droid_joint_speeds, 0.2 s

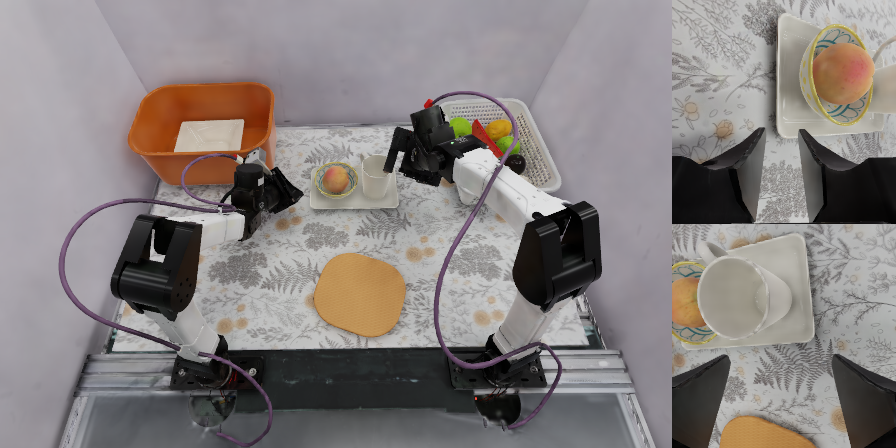R joints 22 103 86 -31 6 34, 438 -129 160, 65 14 -75, -13 -95 -30, 83. L joints -14 100 49 21 10 -37, 433 151 81, 79 -36 -50, 1 -80 59, 28. Camera -128 24 852, 52 2 -86, 0 -100 -2

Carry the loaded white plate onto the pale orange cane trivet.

[-0.49, 0.13, 0.10, -0.11, -0.71, -0.27, 0.16, 0.00, 0.00, 0.00, 0.00, 0.00, 0.00, 0.68]
